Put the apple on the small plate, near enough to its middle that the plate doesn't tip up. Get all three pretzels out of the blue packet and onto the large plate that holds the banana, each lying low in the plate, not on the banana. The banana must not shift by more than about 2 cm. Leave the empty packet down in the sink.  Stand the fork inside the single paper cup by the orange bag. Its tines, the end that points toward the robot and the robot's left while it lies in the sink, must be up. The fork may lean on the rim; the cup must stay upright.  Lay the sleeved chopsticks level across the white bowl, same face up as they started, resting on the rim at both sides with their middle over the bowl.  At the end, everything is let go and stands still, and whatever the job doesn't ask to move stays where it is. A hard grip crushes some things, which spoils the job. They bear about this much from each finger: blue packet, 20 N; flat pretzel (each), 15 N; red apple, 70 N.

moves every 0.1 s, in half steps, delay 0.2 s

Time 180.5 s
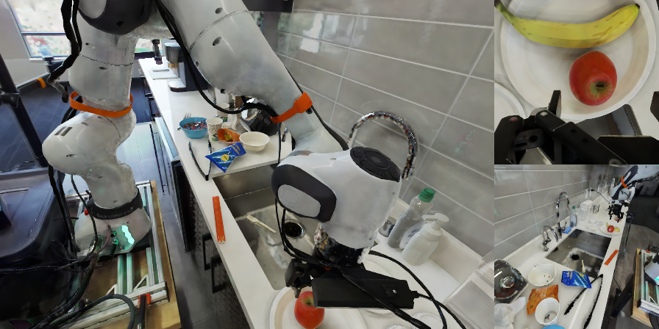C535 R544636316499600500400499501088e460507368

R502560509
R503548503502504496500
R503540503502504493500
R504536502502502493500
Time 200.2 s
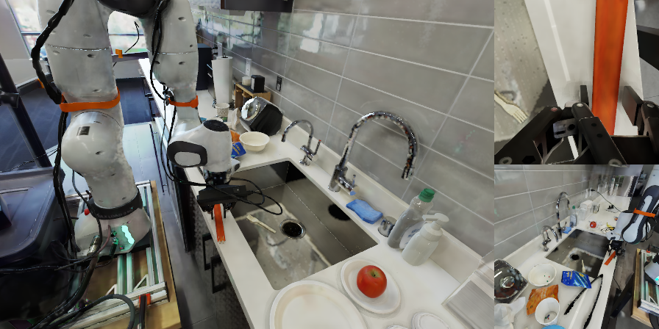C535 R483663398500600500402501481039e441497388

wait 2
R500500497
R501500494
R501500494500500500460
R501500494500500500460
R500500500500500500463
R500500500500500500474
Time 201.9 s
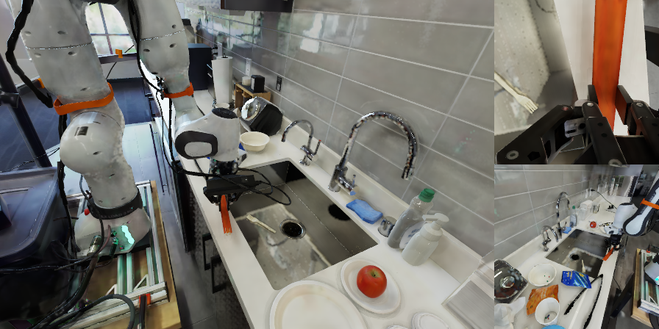C535 R489651400499600501402500480024e427494382

R496420498
R482462491
R478484489494504502490
R478490489494504502490
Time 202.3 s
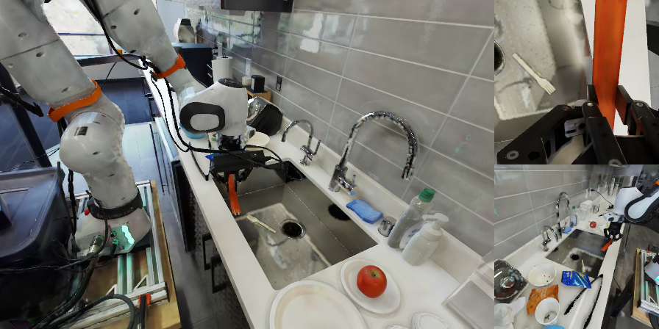C535 R494634402502600503402502480024e409492377

R478492489494502502490
R484490493
R489490496
R493492498
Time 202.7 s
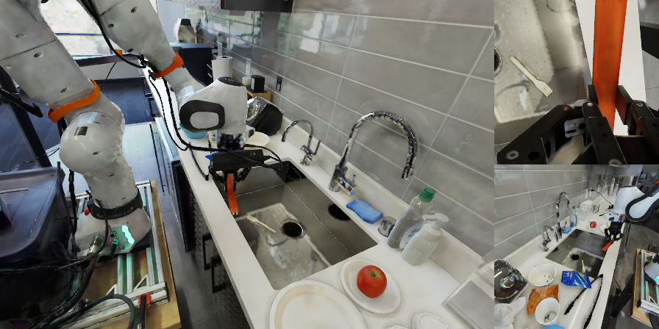C535 R493634401500600501402501481024e407493376

R497494500
hold
hold
hold
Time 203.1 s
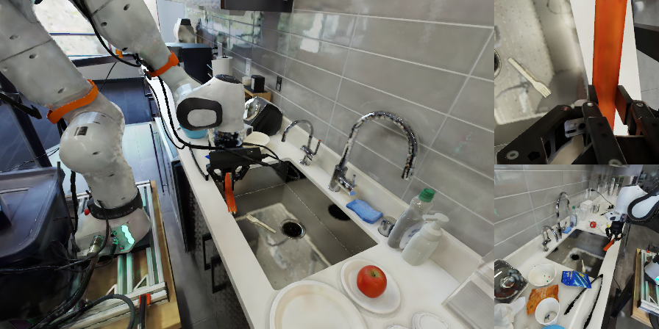C535 R491633401501600500402501481024e404493375

R501504502
R501504502
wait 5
R508500509e514498504
R526494533498494501490e532496510
R554484572497486500490e560494523
R578478622494476499490e594494540
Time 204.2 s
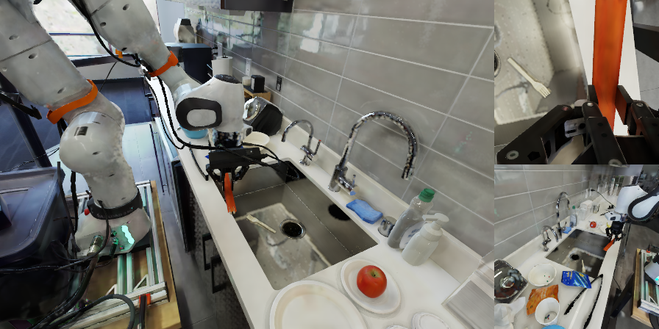C535 R491633401501600500402501481024e404493376

R592478673493470501490e625498558
R591486723491466502490e647506579
R575500764494462505490e660520599
R551512699495474507490e630520580
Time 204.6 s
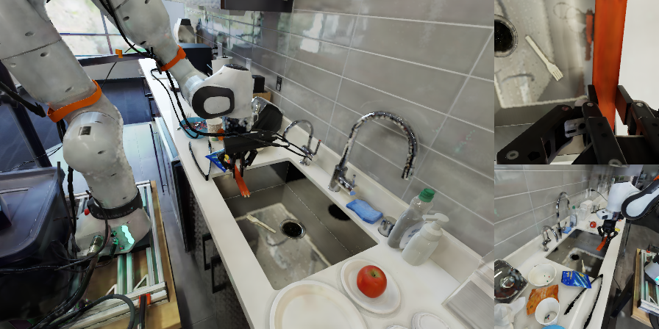C535 R500628418504600498405503469024e412493379

R534522712499474508490e626532588
R514526723499472508490e618542595
R494524750501470507490e610552604
R474524750503472507490e599558605
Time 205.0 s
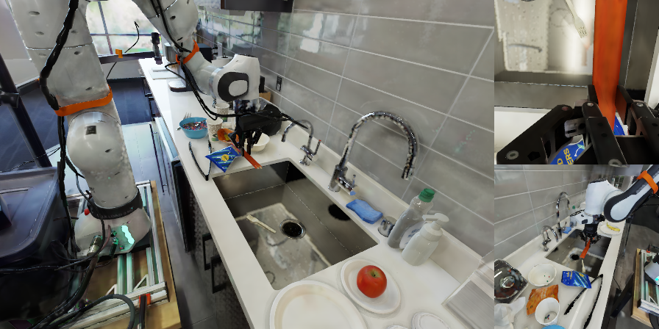C535 R506628451504600497412502453024e428495391

R467526713503478507490e581556594
R478524647502486509490e562546570
R499518581499494506490e544532544
R512510537
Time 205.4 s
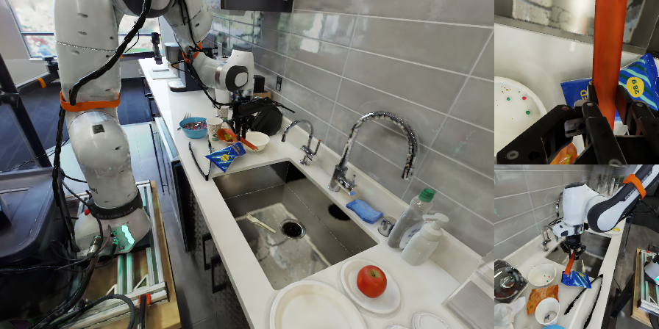C535 R499630485502600500420502440024e439500403

R516504513
R511502507
R508500504
R507500502
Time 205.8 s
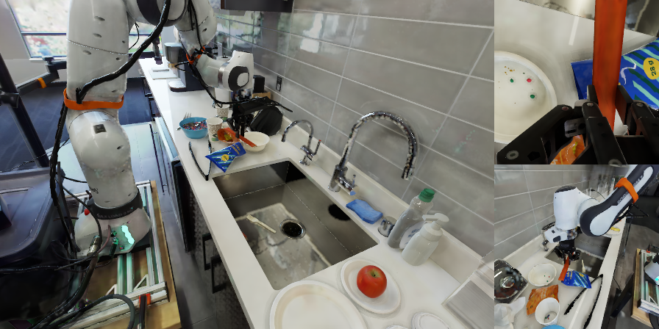C535 R499632492500600500421500438024e443504407

R506502501
R503502500
hold
hold
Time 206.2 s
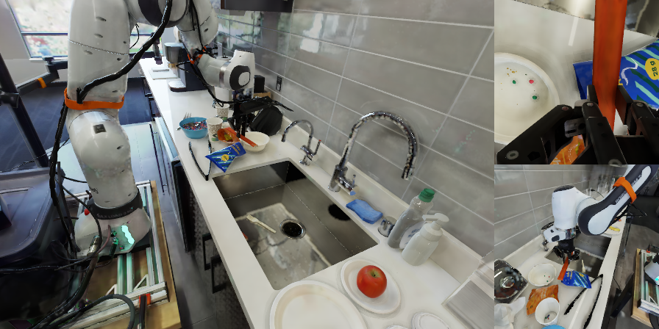C535 R500631492500600500421500439024e444504408

hold
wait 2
R512504524
R527510545
R537516568
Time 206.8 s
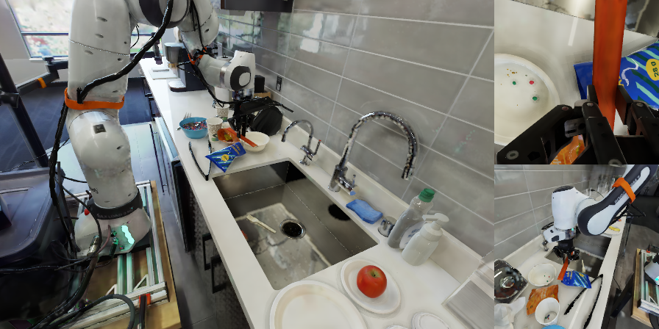C535 R500632492500600500421500439024e445505408

R544524580
R545528587
R549530589
R550530590
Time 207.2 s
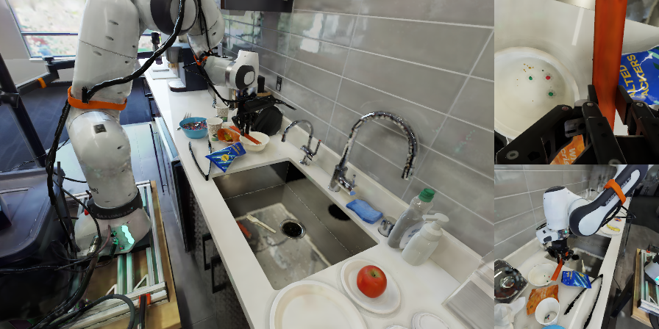C535 R505633500501600500421500439024e449509412

R552528589
R552528589
R552528589
R542542574
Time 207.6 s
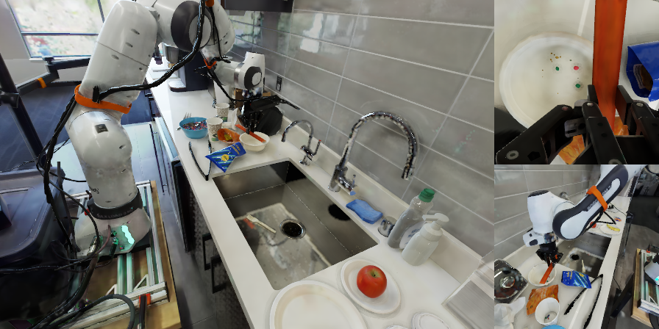C535 R511636511500600500421500439024e456517419

R535558559
R522564539
R513562526
R508544516
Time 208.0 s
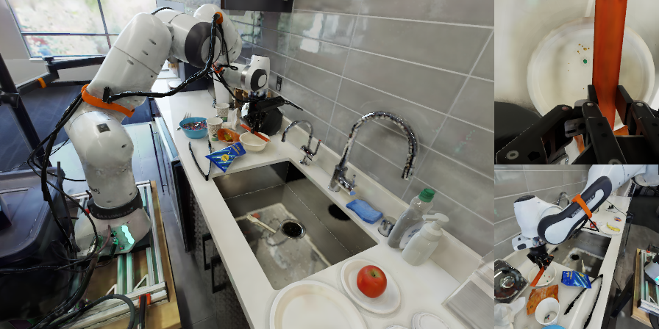C535 R517641520499600500421500439024e460527426

R507528515
R506512513
R504504515
R503502513502498496521
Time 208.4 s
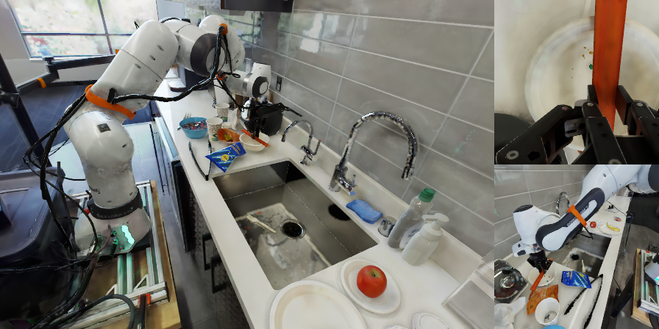C535 R518648521498600499420498439024e463532429

R502502512502498496521
R502504509502498496521
R502504509502498496513
R502504509
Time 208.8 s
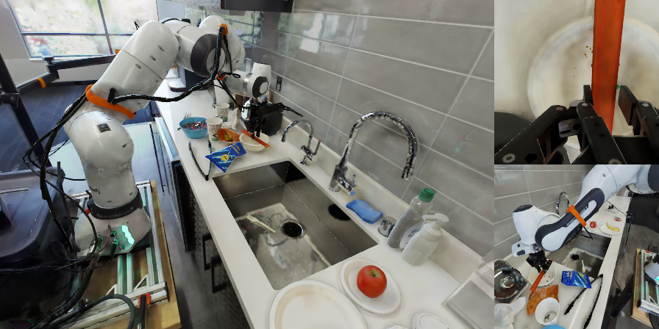C535 R518647522499600499420498439037e463532429

R502504509
R502504506
R503502503
hold
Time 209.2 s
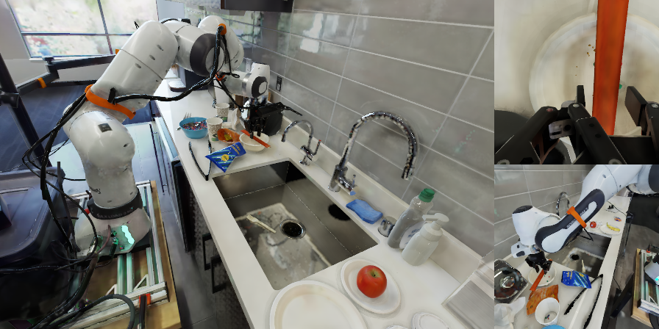C535 R518648522500600499421500439045e462532430

hold
hold
hold
hold
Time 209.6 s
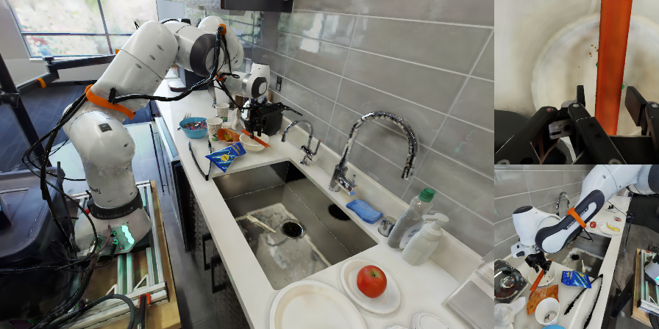C535 R519648523501600500421500439045e462532430

hold
R487466497500504503500
R478432495500508503500
R458412490500518503500
R436402482500524503500
R416406470495528504535
R406412458494530505535
R402418453494532505532
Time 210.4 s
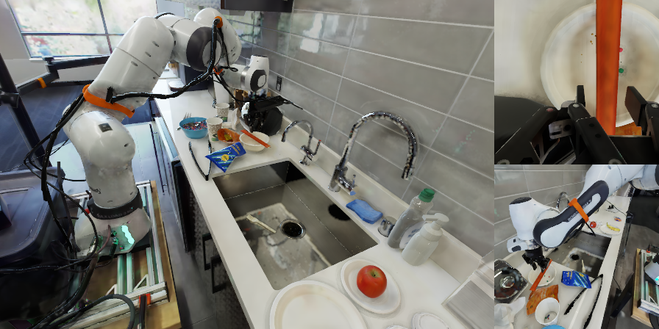C535 R517639525502600502417503445047e459528428

R404420449494532505522
R427442451494524505512
R448462455494516505500
R466480461495508504500
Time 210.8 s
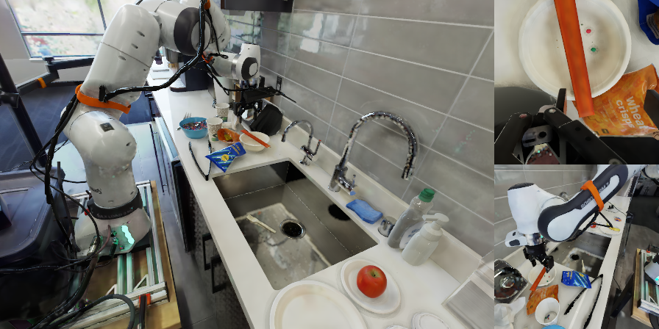C535 R506628524502600502410502457079e453519425

R475492466495506504500
R479494471495504504500
R481492474497504505500
R485490479
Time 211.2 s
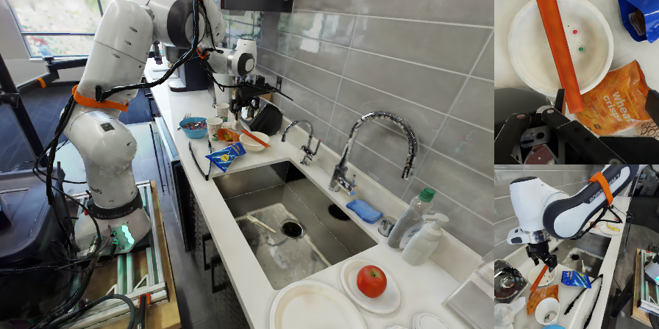C535 R503625522502600501408502460080e450515422

R490488482
R494492489
R496496495
hold
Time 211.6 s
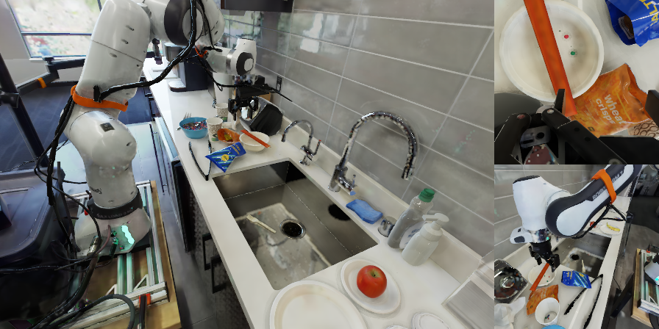C535 R501624519500600500408500462080e449514421

R500504503
R501504504
R501502504
R501502504
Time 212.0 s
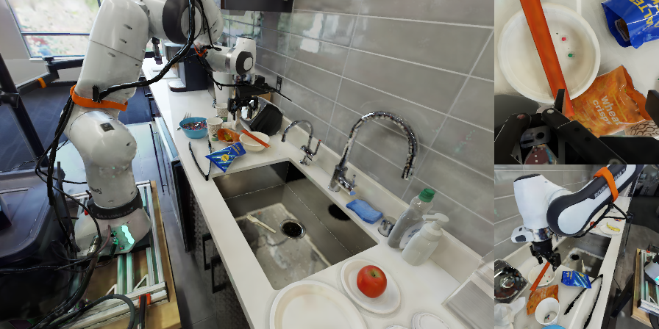C535 R501624518500600500408500462080e449513420

R501502504
R501502504
R501502504
R501502504
R501504502e503502503
R496510495502506506500e504502499
R490518485504514515500e506498492
R483526473509522524500e510494484
R477532462512530531500e513490474
R474534452516536536500e511484466
